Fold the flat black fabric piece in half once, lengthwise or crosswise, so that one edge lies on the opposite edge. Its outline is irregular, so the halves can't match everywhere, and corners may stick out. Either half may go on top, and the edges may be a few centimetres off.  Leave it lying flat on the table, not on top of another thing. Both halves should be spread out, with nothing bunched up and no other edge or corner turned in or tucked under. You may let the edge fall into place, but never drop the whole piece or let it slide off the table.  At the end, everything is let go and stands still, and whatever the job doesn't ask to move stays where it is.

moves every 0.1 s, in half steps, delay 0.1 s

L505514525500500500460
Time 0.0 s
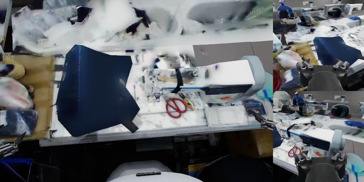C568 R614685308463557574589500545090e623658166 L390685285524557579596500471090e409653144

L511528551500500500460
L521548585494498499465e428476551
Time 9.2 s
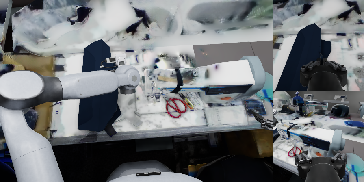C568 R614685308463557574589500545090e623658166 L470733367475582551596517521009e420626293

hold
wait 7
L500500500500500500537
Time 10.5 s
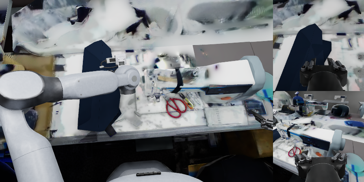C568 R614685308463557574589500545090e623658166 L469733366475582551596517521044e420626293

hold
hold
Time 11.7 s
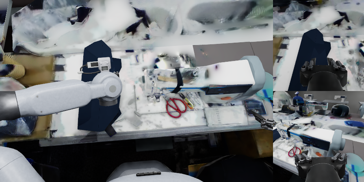C568 R614685308463557574589500545090e623658166 L465711351490582557599504512045e398615275

L490464463503506492500
L496482481
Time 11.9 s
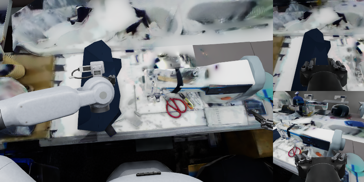C568 R614685308463557574589500545090e623658166 L463707346494581558600501510045e392615269

L499490494
L502496500
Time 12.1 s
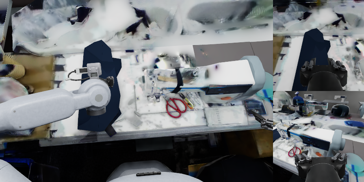C568 R614685308463557574589500545090e623658166 L463706345495581558600500509045e390615266

L502496500
L502496500
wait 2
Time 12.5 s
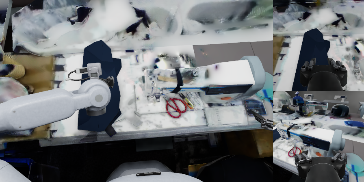C568 R614685308463557574589500545090e623658166 L463705345495581558600500509045e390614266

hold
hold
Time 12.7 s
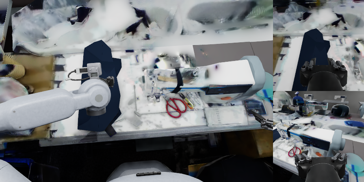C568 R614685308463557574589500545090e623658166 L463705345495581558600500509045e390614266

hold
hold
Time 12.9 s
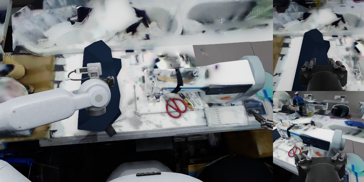C568 R614685308463557574589500545090e623658166 L463705345495581558600499509045e390614266

hold
hold
